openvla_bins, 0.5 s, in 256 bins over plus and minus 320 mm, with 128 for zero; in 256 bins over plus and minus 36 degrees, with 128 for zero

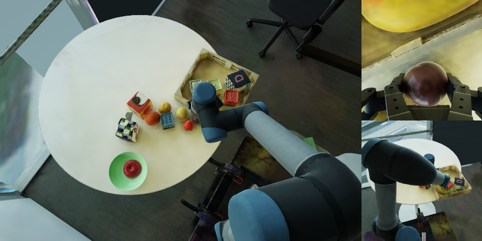R 76 -9 997, 0 28 96, 59 77 -23, 48. Camera 983, 1 -28 -96

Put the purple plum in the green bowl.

128 125 117 128 128 128 27
